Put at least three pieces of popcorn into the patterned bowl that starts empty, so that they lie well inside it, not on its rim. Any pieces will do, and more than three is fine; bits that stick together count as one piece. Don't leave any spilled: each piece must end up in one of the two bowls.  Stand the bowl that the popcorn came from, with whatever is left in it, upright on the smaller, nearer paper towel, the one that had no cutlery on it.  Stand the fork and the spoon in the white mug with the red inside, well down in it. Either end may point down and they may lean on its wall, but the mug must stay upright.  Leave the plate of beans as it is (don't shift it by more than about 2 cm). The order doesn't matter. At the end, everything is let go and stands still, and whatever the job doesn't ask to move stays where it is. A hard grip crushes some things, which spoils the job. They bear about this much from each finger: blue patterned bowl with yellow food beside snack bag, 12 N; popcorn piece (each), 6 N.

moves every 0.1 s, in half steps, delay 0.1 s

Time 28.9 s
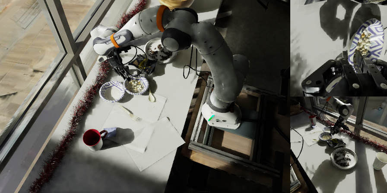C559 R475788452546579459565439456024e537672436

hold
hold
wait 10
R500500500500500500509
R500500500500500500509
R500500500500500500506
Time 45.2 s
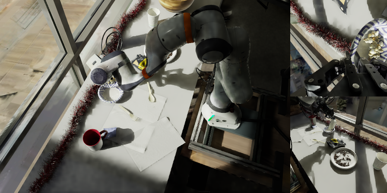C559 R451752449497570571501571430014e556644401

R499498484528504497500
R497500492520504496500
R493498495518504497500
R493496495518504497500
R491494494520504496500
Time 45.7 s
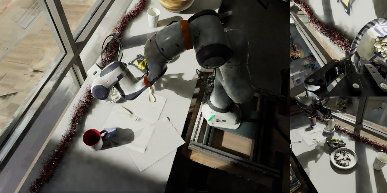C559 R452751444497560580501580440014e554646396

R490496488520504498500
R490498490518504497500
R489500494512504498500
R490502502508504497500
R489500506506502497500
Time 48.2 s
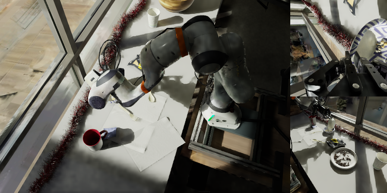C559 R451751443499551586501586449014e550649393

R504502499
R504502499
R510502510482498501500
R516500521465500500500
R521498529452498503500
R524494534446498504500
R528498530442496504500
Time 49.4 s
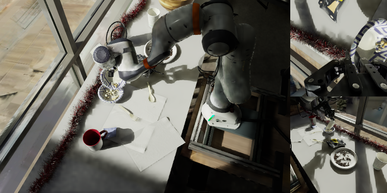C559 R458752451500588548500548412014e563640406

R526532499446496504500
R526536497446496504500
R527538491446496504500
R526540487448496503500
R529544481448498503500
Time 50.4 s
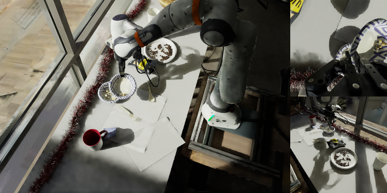C559 R470765443498597477504477403014e565640415

R535552449465496496500
R539544444473496497500
R542538440477496496500
R548534430481496497500
R541528446485498497500
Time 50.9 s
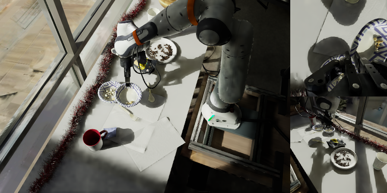C559 R477773431500590456507456411014e563641417

R547518445491498497500
R550508442
R557502433500498498500
R549500444
R549500442504500501500
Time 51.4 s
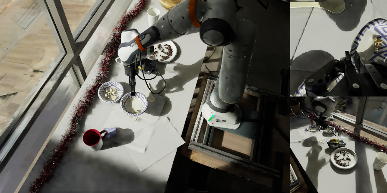C559 R486775416504586449510449415014e566640415

R550502440506500501500
R557504431
R547504445506500501500
R549504442
R550504442506502501500
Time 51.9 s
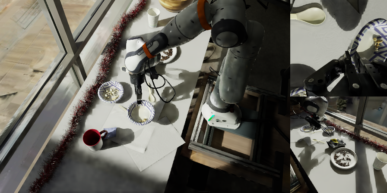C559 R494775404505586450514449415014e573636410

R555504435
R548504449506504499500
R547508447506504499500
R549510442506504499500
R551516436506506499500
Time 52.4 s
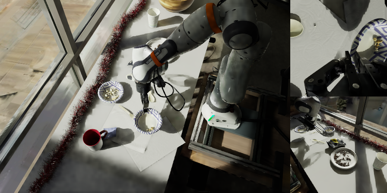C559 R502776392506586450517449416014e579634407

R543514447506506499500
R545522447506506499500
R542526452506506501500
R540528454506506501500
R538528461506506501500
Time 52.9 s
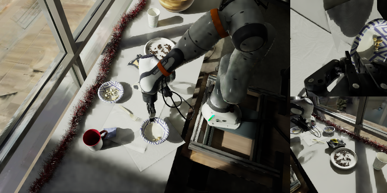C559 R510779380507586450517449416014e582633403

R530522472506504501500
R520522484504504501500
R513524492
R509526496
R508528499
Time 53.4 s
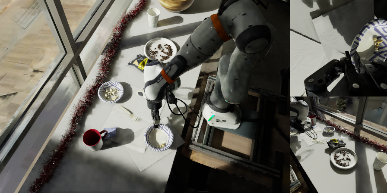C559 R515782374507586450517450415014e583633402

R506530499
R506530497
R504532497
R504532499
R502526502506502499500
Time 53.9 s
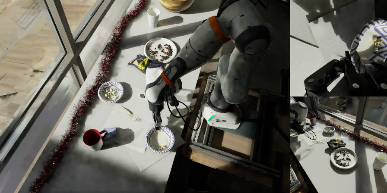C559 R517785372506586450517449415014e582634401

R499522504506502499500
R497518507506504499500
R497516507
R497514507
R497514507
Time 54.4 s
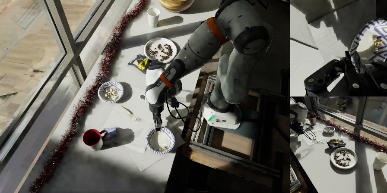C559 R517786371506587450517450415014e580634401

R499514506
R499510504
R499506504
hold
R496498501
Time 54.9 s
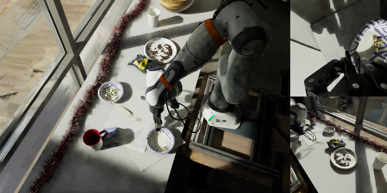C559 R517788372506588452516452414014e579634401

R496498501
hold
hold
hold
hold
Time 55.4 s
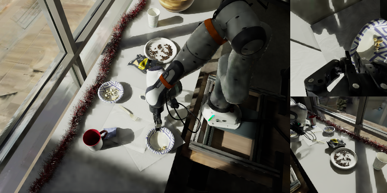C559 R517788372506588452515452414014e578634401

hold
hold
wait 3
R502500500500498500519
R502500500500498500519
R502500500500498500517
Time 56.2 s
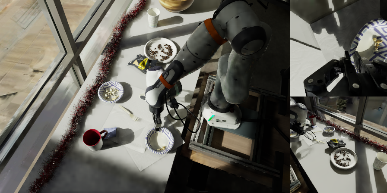C559 R516788372505588452515452414020e578634401

R502500500500498500508
hold
hold
hold
hold
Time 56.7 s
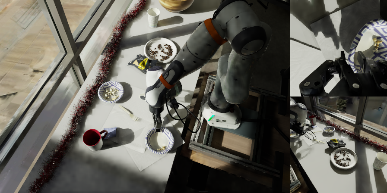C559 R517788372506588452515452414033e579634401

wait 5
R498464523498502498500
R494428546500504498500
R490418569501518492500
R487418584502532487500
R489434587503544483500
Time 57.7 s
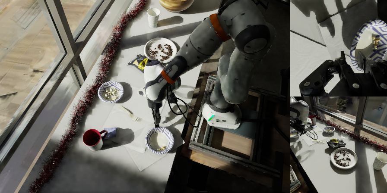C559 R515782378507588453512452413033e583633402

R493452587504548479500
R495466586504550477500
R493472585504550475500
R491476583504550475500
R489476583504550475500
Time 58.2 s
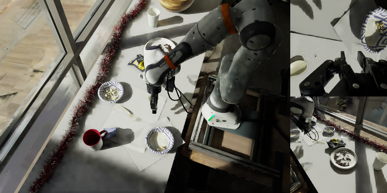C559 R514775395505589454481456412033e590632405

R487480584505550473500
R487484584505550473500
R487490584503552473500
R487496584503552473500
R485500586503550471500
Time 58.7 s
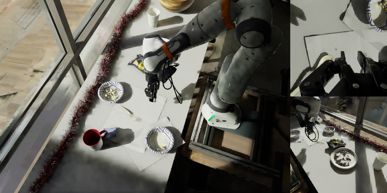C559 R512772412504590457446466423033e589632407

R485504586503550471500
R483506584503550471500
R483510584503550471500
R483512584503550471500
R483514584503550471500
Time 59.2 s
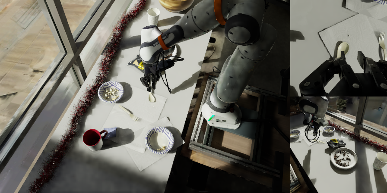C559 R510773427505591458422477441033e584634411

R484516580501548473500
R485516572500542476500
R487516561500536480500
R489510541499524484500
R491508530499520486500
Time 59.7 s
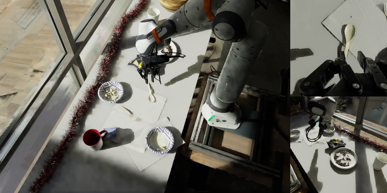C559 R508776441506591459407490463033e577636417

R492506524500518488500
R492504524498516488500
R494504523498514490500
R494504523498514490500
R496504523499514492500
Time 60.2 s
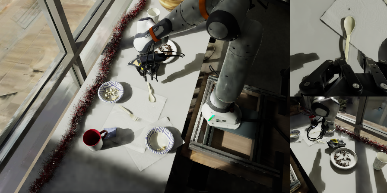C559 R507778446508591459404496473033e573638419

R496504521499514492500
R497502517499512492500
R498500511499508494500
R497498507497506494500
R498496502497504496500
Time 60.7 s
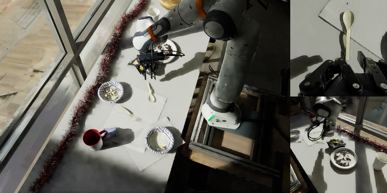C559 R506779448508591460402499478033e572638421

R498496502
hold
hold
hold
hold
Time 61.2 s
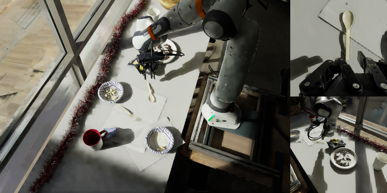C559 R506778449508591459402499479033e571639421

hold
hold
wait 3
R501522486500502500500
R502538477500506500500
R503550471500508500500
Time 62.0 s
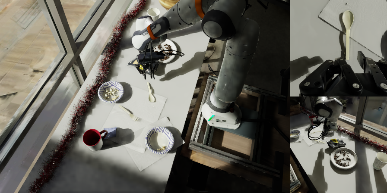C559 R506779448509590458402500480033e571639421

R503554471500510502500
R500542478501508504500
R499534482503508504500
R497528484503506506500
R497526484503504506500
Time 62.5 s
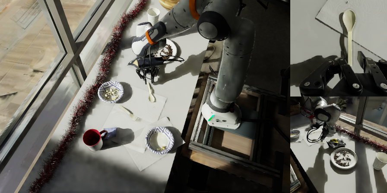C559 R507786445509590457401502483033e567641423

R499524482503504506500
R499524484501504506500
R499524484501502506500
R499524486501502506500
R500520488503502506500
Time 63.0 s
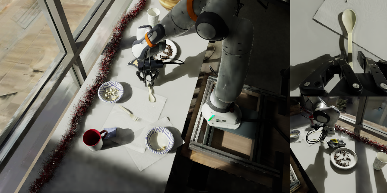C559 R507790443509590457401502484033e565642423

R498516490503500506500
R499510492503500506500
R499508492501500506500
R499506494501500508500
R499506494501502508500
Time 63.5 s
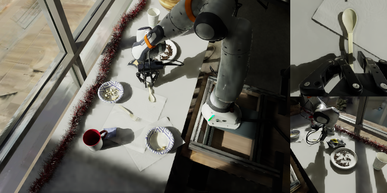C559 R507791442509590457401503484033e564642423

R499504494501500506500
R501502496
hold
hold
R502496502
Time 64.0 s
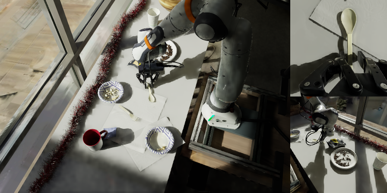C559 R507792441507590458401500485033e564642423

R502494502
R502494502
R502494502
R502496500
hold
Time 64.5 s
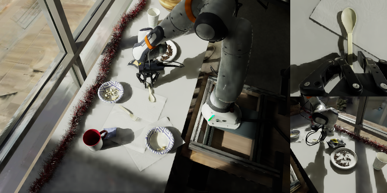C559 R507792442506591458401500485033e564642423

hold
hold
hold
hold
R500500500500500500467
R500500500500500500467
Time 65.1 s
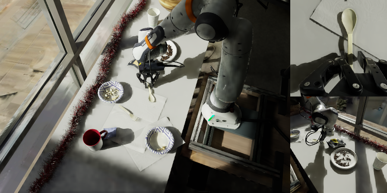C559 R507792442506591458401500485031e565642423

R500500500500500500470
R500500500500500500479
R500500500500500500489
R500500500500500500491
R500500500500500500491
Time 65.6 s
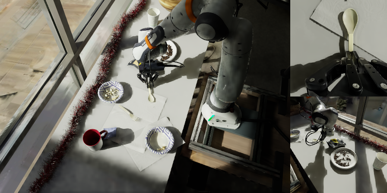C559 R507792442506591458401500485009e565642422

R500500500500500500491
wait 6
R495468497506498501491
R491434494511496504491
R474398480524490510491
R463370466537488514491
R447362445546488518491
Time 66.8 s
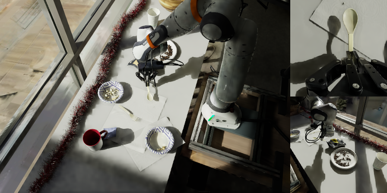C559 R504784441505593463402497481009e570639419

R436366428548488520491
R427382414548488520491
R423396412546488520491
R427420422540492517491
R433438433533494514491
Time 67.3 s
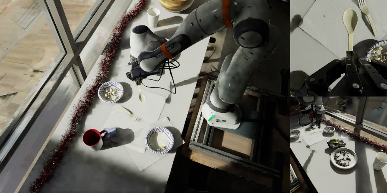C559 R490761426495599490405492468009e589632406

R437452444529496513491
R449466465522498508491
R442468462520498509491
R435466457520498509491
R425460446522496510491
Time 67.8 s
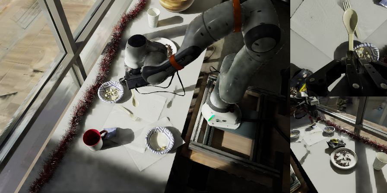C559 R481752415488599506408491462009e593632402

R434468451518498509491
R431472445518498509491
R429476444520496509491
R422474439522496508491
R431482445517498505491
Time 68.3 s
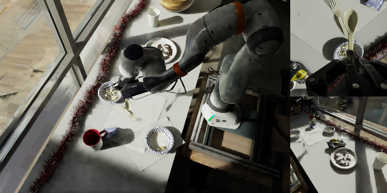C559 R473745406481597516410490457009e592632400

R428482442517498505491
R426482440517498505491
R419478433519496507491
R430484441515498505491
R428486438518498507491
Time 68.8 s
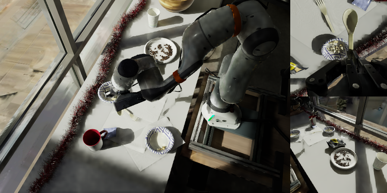C559 R463740395476593526413491452009e586633399

R425486434518498507491
R418484427520496509491
R427490436516498507491
R425492432518498507491
R422492429520496509491
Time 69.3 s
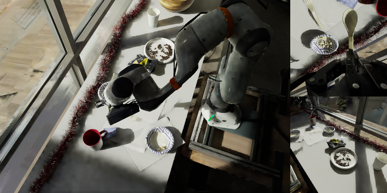C559 R454737385470588536415492447009e578635398

R417492422522496510491
R428496430516496509491
R428500426518496509491
R425500424520496511491
R423500422521496513491
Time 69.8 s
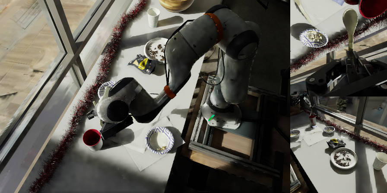C559 R445734374463581546418496442009e568638396

R430504425518496511491
R437508434516496511491
R443508445514498510491
R451508452512498510491
R456508457512500508491
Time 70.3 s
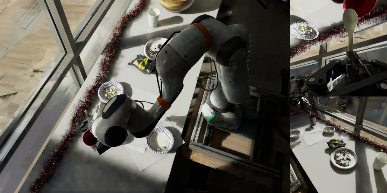C559 R438733363456572554422499438009e559643392

R461508462510500508491
R464508468507500507491
R464510472505500507491
R465508474505500507491
R467508474505500507491
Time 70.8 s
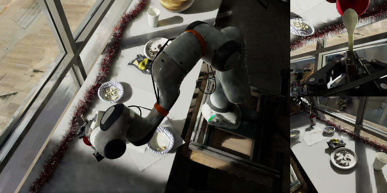C559 R435733358453567557423501436009e555646390

R469508475505500507491
R472510481503502506491
R475510486
R478508490
R478508492
